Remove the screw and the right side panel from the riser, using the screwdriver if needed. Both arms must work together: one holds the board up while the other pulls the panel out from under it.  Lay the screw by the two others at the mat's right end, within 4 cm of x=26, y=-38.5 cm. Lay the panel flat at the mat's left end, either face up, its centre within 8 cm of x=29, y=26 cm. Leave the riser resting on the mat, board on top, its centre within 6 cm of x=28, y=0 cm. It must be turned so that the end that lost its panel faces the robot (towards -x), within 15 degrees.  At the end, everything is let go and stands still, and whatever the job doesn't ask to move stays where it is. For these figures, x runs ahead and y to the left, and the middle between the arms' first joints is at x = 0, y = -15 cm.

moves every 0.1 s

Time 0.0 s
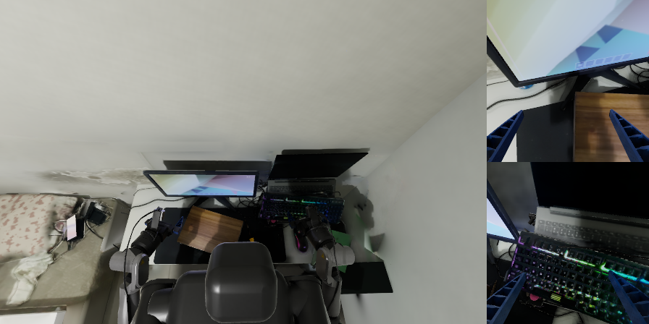C560 R569748322475557578596502530101e578734210 L415750314520559578597498477101e407730199

R496504497499499499460 L502501498501501502460
R493508494497498498460 L503503496502501504460
R493507494497498499462e508494495 L504503496501501502462
R493506494497498499481e510492494 L504503495501501502482
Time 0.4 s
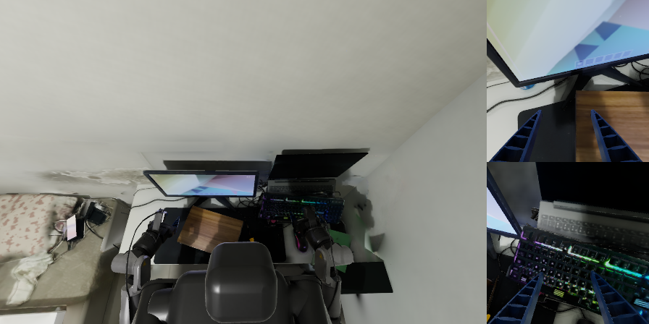C560 R567750320474560576595501531054e579733209 L416751313518558579597502476055e410730197

R492509492497497498493 L504503495503501504493
R491510492496497498500 L505504494503501504500
R491510492496497498500 L506505494502501504500
R490509492497497498500e508493496 L505504494502501504500
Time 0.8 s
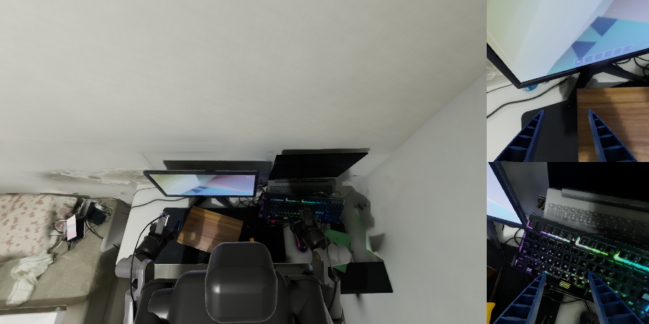C560 R564754317473564572594500535051e580732207 L418752311516556581596509475051e414729193

R492508493497497498500e510492495 L505503495502501503500
R492509492496497498500 L504503495502501503500
R492509493496497498500 L505504495502501504500
R491510492497497498500 L505504494502501504500
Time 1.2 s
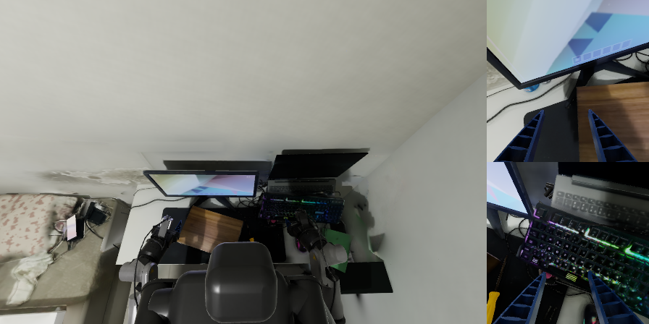C560 R561757315472568568592500538051e583730207 L419754309514555583595515474051e417729189

R491509492497497498500 L506504494502502504500e503491487
R490510491496497498500e510492498 L505504494502501504500e501490487
R490510492496497498500e513491499 L505505493502502505500
R490510491496496498500 L506504494502502505500
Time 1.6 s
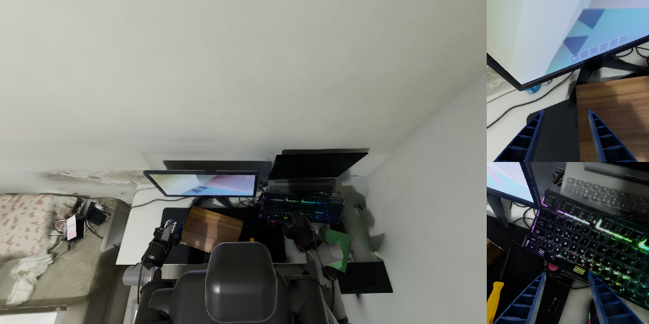C560 R557761311472572563591499542051e585728206 L421755307512553584593523472051e419726184

R491508493497497499500 L505504495502501503500
R492508493497498498500 L505503495502501503500
R491509492497497498500e509494501 L504504494502501504500
R489509492497497499500e512493502 L505504494502501504500e501489489
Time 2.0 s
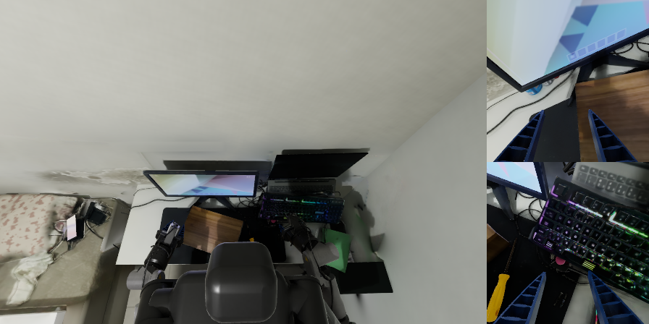C560 R554765309471576559589499545051e587727207 L422756305510551586591529472051e422724181

R491510491496497498500 L505504494502501504500e499488489
R490510492496497498500 L506504493502502504500
R490509493496496498500 L506504493502502504500
R490509493497496498500e510495506 L505505493502501504500
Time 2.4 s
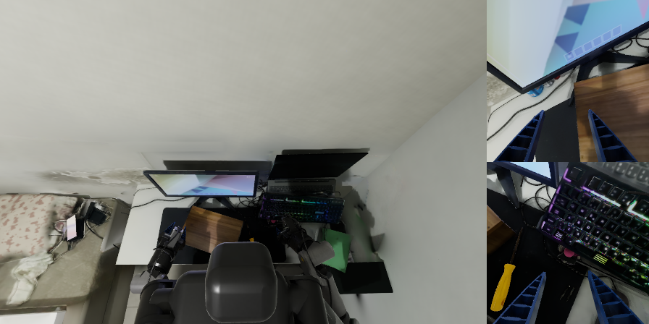C560 R550768305471579553587499549051e589727208 L424758303509548587589536471051e423720177

R493507494497498498500e511493505 L504505495502500504500
R492509492498498499500 L504505494502501504500
R491508493499498499500 L504505494502501504500e499490492
R490510491499498500500 L504507492502501505500e499489492
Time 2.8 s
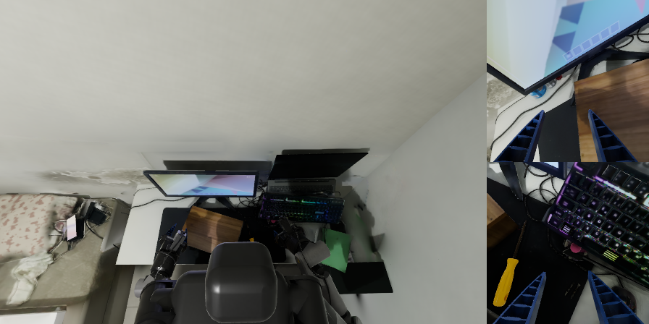C560 R548772303471581551586499551051e590725208 L426759301507545589586543472051e425717174

R490509491499498500500e502497498 L506506492502502505500
R490510491498498499500e504497499 L506507492502502505500
R491510491498498499500 L505506493502502505500
R491508494 L504506493501501504500
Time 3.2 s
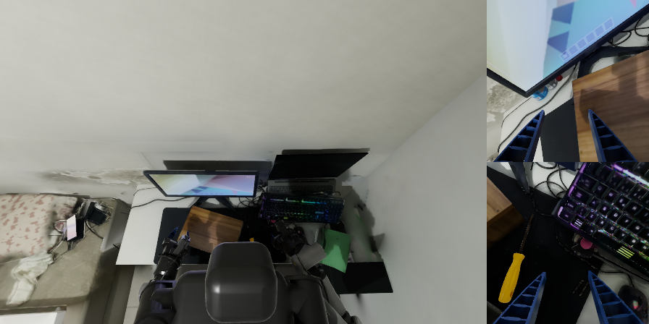C560 R544775299471582549585499553051e590725207 L428761299506543590582550471051e427714172

R492508494501500501500 L505506493502501505500
R491509492503500501500 L506506492503501505500
R490511490503500502500 L507508491503502505500
R490511489502501503500 L506508491503502506500
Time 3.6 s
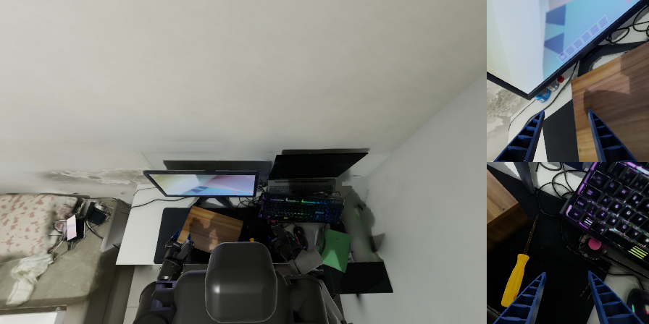C560 R541779297469579552585498553051e587724201 L430762296505538592576558472051e428711170

R491511490502501502500 L507508490502502507500
R494508493 L505505493501501504500
R493508493504502502500 L505505493502501504500
R492508494507503504500 L506506492504502507500
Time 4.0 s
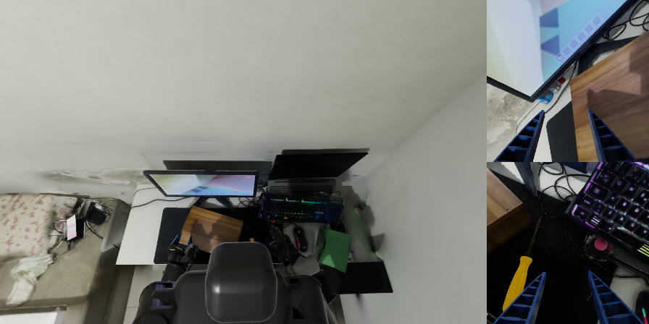C560 R538781295468575558586497551051e582723194 L432764294504535594570565473051e430709168

R490512488506503505500 L508510489504502507500
R492512489506503504500 L508509489503502507500
R494510490504502503500 L506507492502501505500
R494509491504502503500 L505506492503501505500
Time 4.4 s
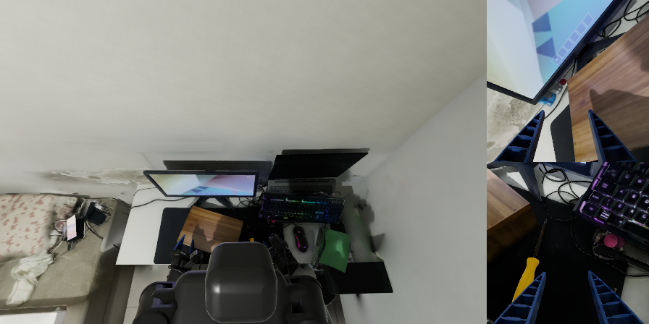C560 R535785292466568566588497548051e577718186 L435767290503530595563573474051e432708168

R492509492507503503500 L506506491504502507500
R490511490507503504500 L508509489503502508500
R490512489506503504500 L508508490503502508500
R493509492504502503500 L506506492502501505500e494500501
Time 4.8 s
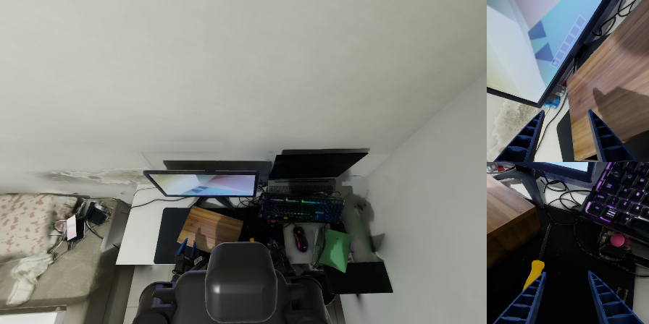C560 R532788290466559573590497544051e574716182 L437769287503526597554581477051e433708167

R493509492505502503500 L506506493503501505500e490501502
R492509493507502504500 L508506492504503506500
R490512489506503504500 L509508491504503507500
R490511490507503504500 L508507491504503508500
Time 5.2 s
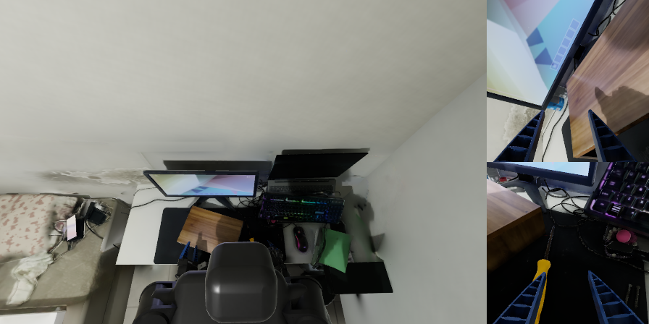C560 R529791287466550579591497541051e573716182 L440771284504521598546586479051e431709168

R492508493505502503500 L506505494503501505500
R493508494505501503500 L507505493503501506500
R491507495507502504500 L508506492504502508500e493506505
R490511492507502504500 L509508490504503508500e490507506
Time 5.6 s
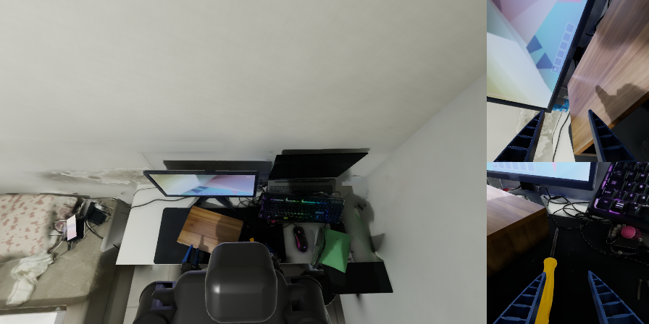C560 R526794284466540585593498537051e571718183 L442773280504516599535592484051e431711169

R489510492508502504500 L510508490505503507500
R491508494506502503500 L509509491505503508500
R492507495504502503500 L508510492504502508500
R493505496505502502500e499510509 L508509492504502508500e493511509
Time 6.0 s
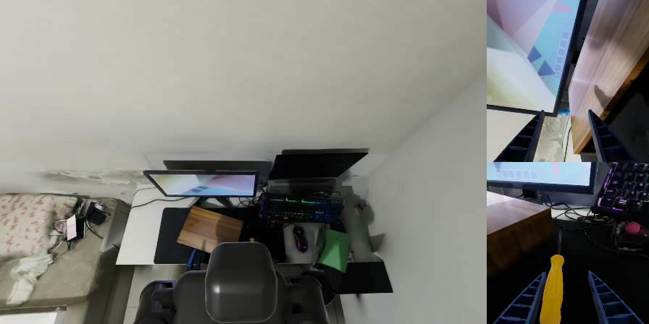C560 R523797282468530590594499534051e569722185 L446777276506510599523597489051e430715172

R493506496505501502500e500510511 L509509492504502508500e490512510
R494504497503500502500 L508511494504503507500
R497502499 L505512496503503505500
R498500500 L504511498503502505500
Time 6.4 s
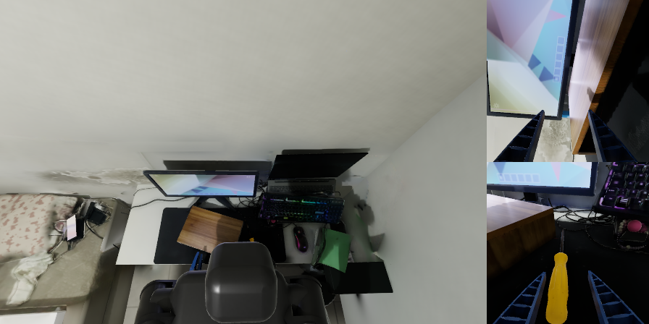C560 R522798281468527591594499533051e568724188 L448781274509506599513599493051e428719175

R498500500 L503510498503501505500
R498500500 L503509498502501504500e495511511
R498500500 L503508498502501504500e492510511
L504506499502502502500
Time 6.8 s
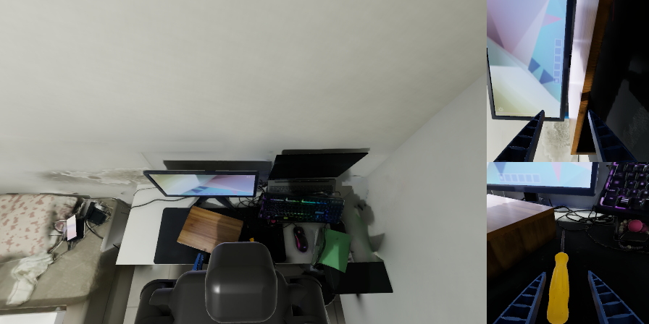C560 R522799281468527591594500533051e568725188 L449785273509503599507600496051e427723179

L502506500501501502500
L501506500
L501506500501500502500
L501505501502501502500
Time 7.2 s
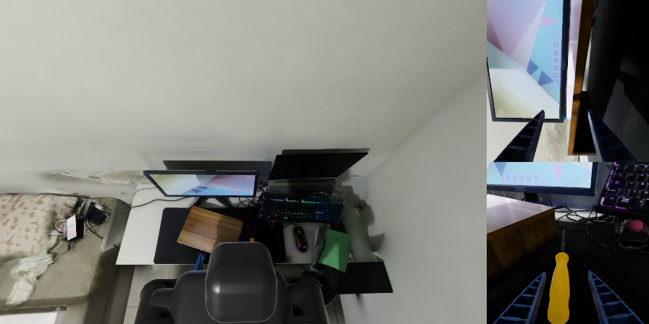C560 R521799281468527591594500533051e568725188 L449787272510502599505600497051e427725181

L500505501e496507508
L500504501501500501500e495506508
L502504500
L502505500501501502500
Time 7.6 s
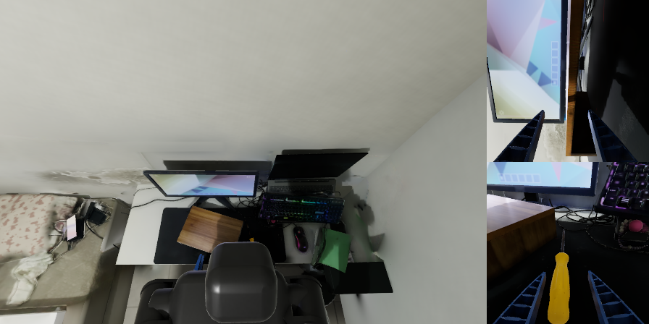C560 R521799281468527591594500533051e568725188 L449789272511501599503600498051e426727184

L501505500
L501504500
L501503500501500501500
L501504501
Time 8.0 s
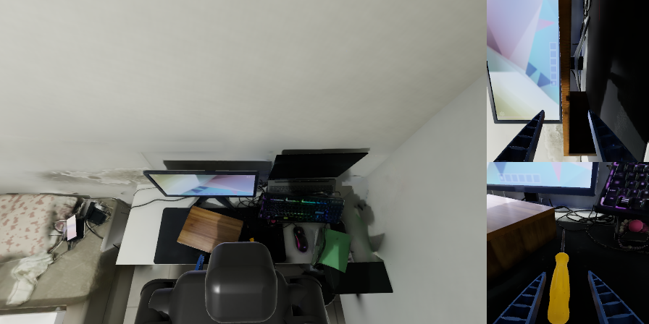C560 R521799281468527591594500533051e568725188 L449791272511501599501600499051e427729185

L501504501501501501500
Re503502504 L500504501
Re503502504 L500503501
hold
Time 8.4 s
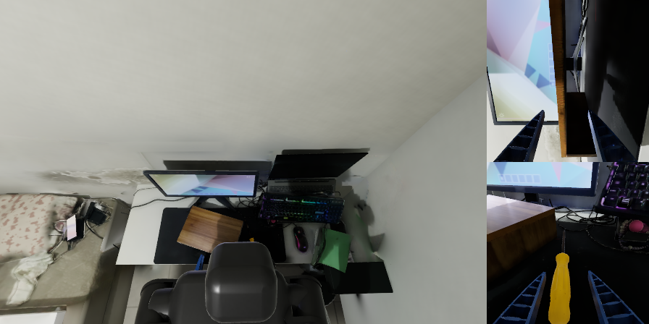C560 R521798281468526591594500533051e569725188 L449792272512500599500600500051e427730187

hold
hold
hold
hold
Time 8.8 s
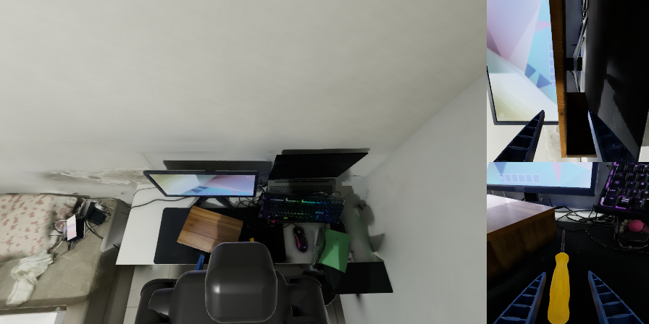C560 R521799281468527591594500533051e569725189 L449792273512500599500600500051e427730187

hold
hold
R497503501501501501500 L501499506
R495506502 L502498511
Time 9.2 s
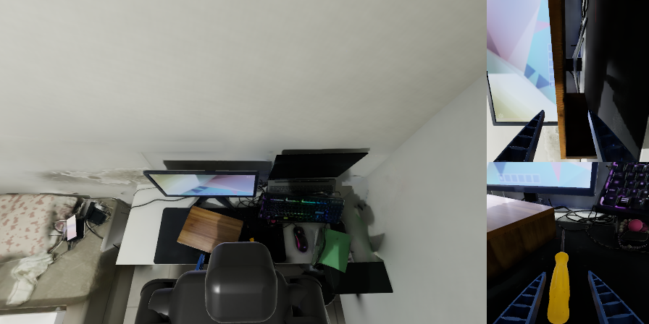C560 R521799281468526591595500533051e569726189 L450792274512500599501600500051e427730187

R494506502 L501497511
R496505502 L501498510
R497505501 L501499510
R497505502 L501498511
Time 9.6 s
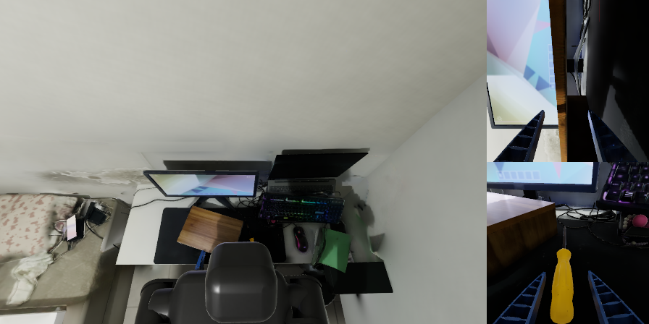C560 R520802281469526591595500532051e567728191 L450792278512500599501600500051e427731188

R497505502 L501498510
R497504501 L501498510
R496504501500501500500 L500499509
R496503501 L500499508
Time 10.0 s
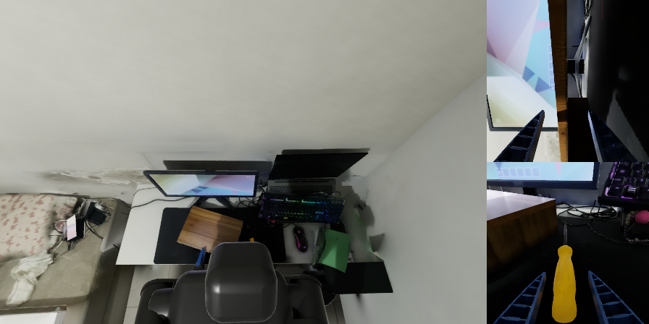C560 R519804282469526592595500532051e566729192 L451791281512500599501600500051e427732189

R498502501 L500499506
R499502501 L500499505e495502505
R499503501 L500499505500499501500e494502505
R498503501 L502498505
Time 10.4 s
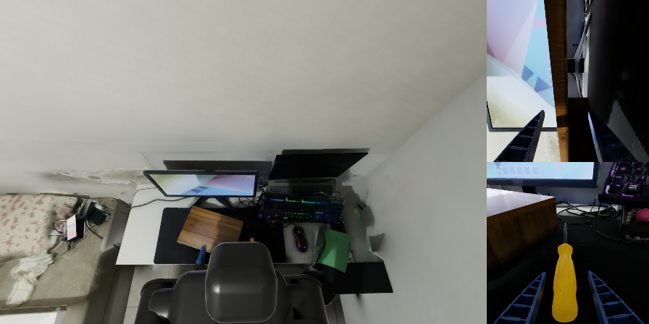C560 R519805282470526592595500532051e565729192 L450791283511500599500600500051e426732190

R498502501 L502499505
R498502501e503503505 L501500505
R498502500e503503505 L501499505
R498503500 L500499505
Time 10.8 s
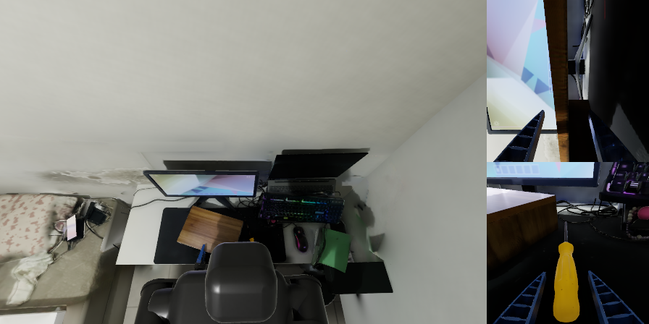C560 R519806282470526592595500532051e565731194 L451791285512500599500600500051e425733191

R499503500 L500499506
R499503501 L500499506
R499502501 L500499506
R499501501 L500500504
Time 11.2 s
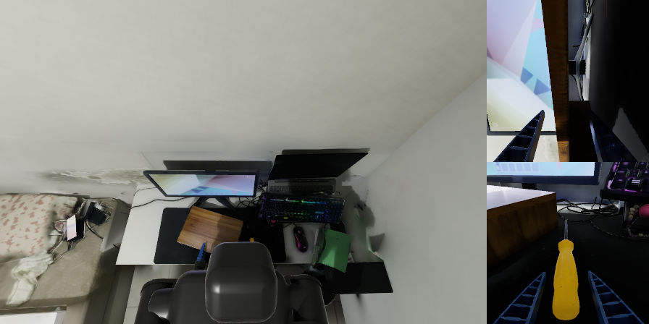C560 R519807282469526592595499532051e565731195 L451791287512500599500600500051e425733191

R499501500 L500499503
R498501500 L500500503e495502505
L500500502e495501504
hold
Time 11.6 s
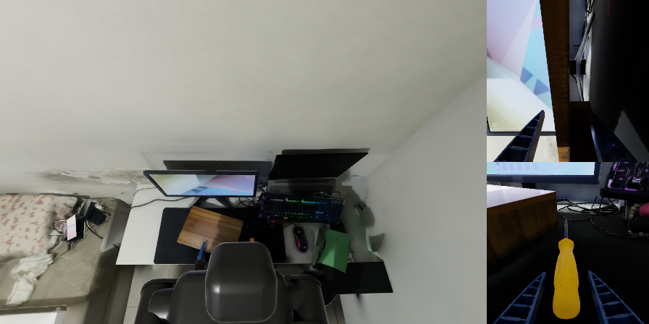C560 R519807282469526592595500532051e565731195 L451791288511500599500600500051e424734193

hold
hold
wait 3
R500500500500500500460 L500500500500500500460
R500500500500500500460 L500500500500500500460
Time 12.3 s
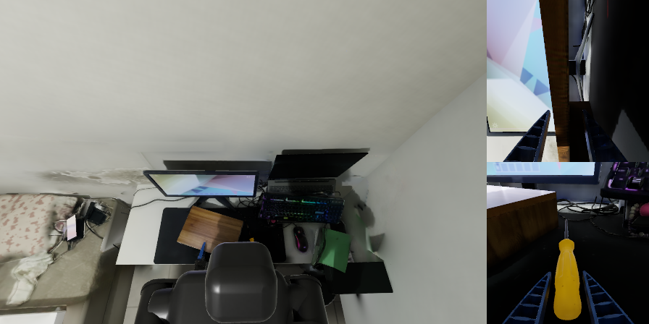C560 R518807282470526592595500532032e565731195 L451791288511500599500600500028e424734193

R500500500500500500462 L500500500500500500462
R500500500500500500474 L500500500500500500481
R500500500500500500474 L500502500500500500489
R500500500500500500474 L500502500500500500489
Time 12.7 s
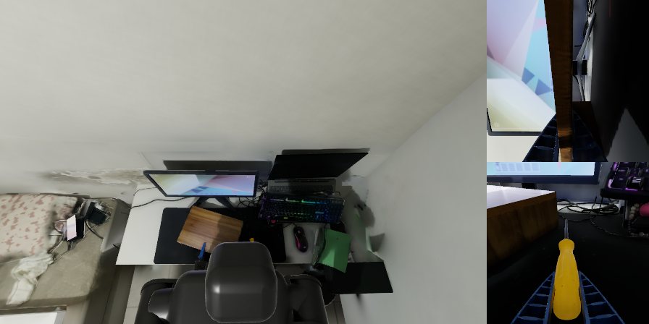C560 R518807282470526592595500532026e565731195 L451790288511499599500600501011e424734193

L500502500499500500489
L500502500
hold
L499502499
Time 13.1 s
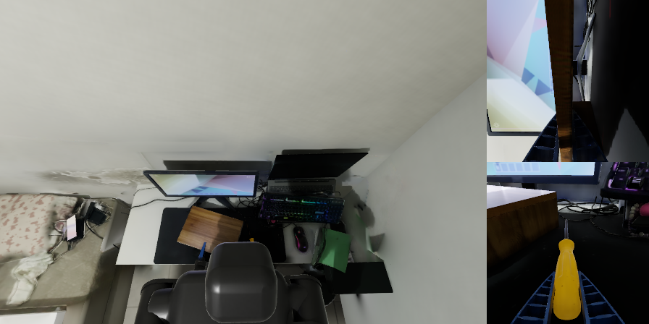C560 R518807282470526592595500532026e565731195 L452790288511499599500600501011e424734193

L499502499
L499502499
L499502499
L499502499
L499502499
R501497500 L499501499
R501494501 L499500499
R503490501 L498500499
R504487501 L496500499
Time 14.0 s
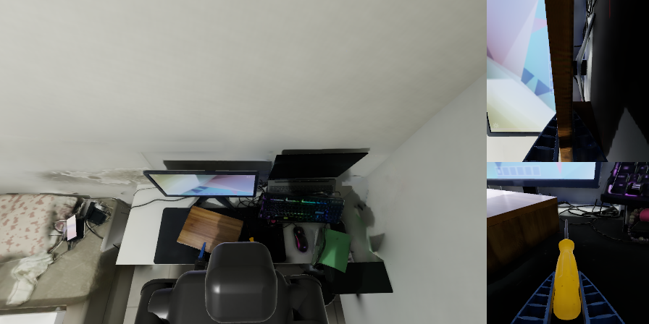C560 R518804283469526592595500532026e566730194 L451790288512500599500600500011e424733192

R504485501500499500490 L495499499
R503487500 L495499500
R503488500 L495499500
R502487500500499499490 L495499500
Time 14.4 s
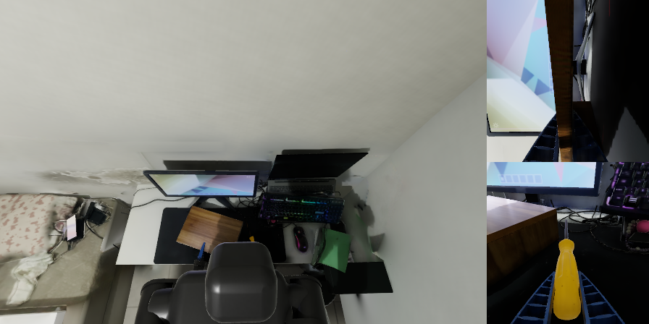C560 R518799283468525591594500533026e568727191 L451790287512500599500600500011e423733192

R503485501 L494499500
R503485501500498500490 L493499500
R503486501 L493499501
R503486501 L492499501
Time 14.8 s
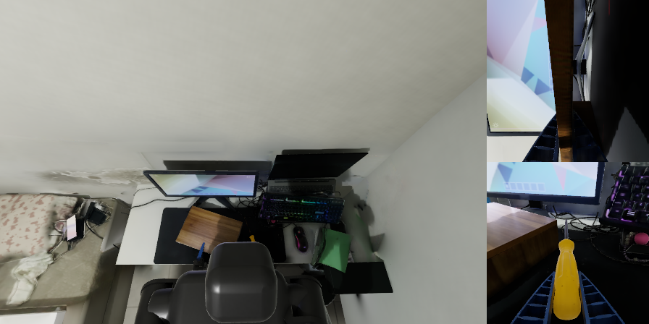C560 R518793284466525590594500535026e571724188 L450790287513500599500600500011e422733192

R501486501500498499490 L492500501
R500486501500496499490 L492500501
R500485502500496499490 L492500501
R500485502500496500490 L492501501
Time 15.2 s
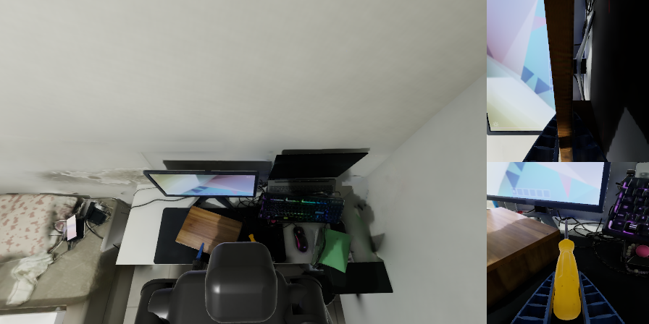C560 R518787284462526589592500540026e575721187 L449790287513500599500600500011e422732192

R500485502500497500490 L492501501
R500488501500497500490 L492501502
R498488502500495500490 L493501502
R496487503500494500490 L493501502
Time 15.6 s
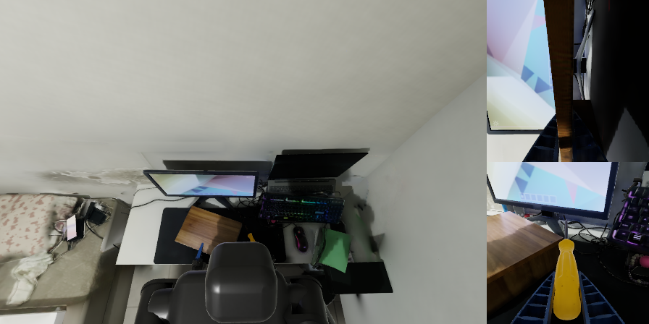C560 R517782285456526586589500545026e579718187 L448790287513500599500600500011e422732192

R496485505501493500490 L494502502
R496486505500493500490 L494502502
R496487504500493499490 L494502502
R495486505500493499490 L495502502
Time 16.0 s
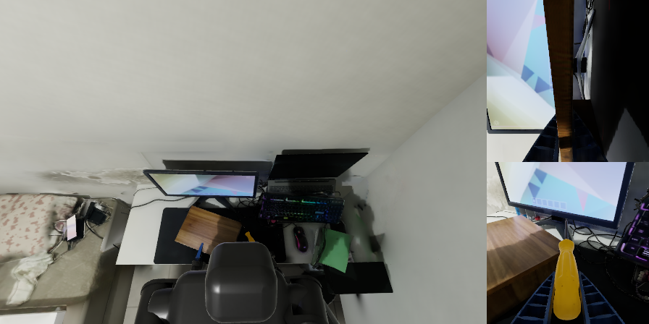C560 R515778286449526582585500553026e585717190 L448790287513500599500600500011e422733192

R494487506500492499490 L495502501
R494486507500491499490 L495502501
R494487506500491499490 L495503501
R496489505500493500490 L495503501
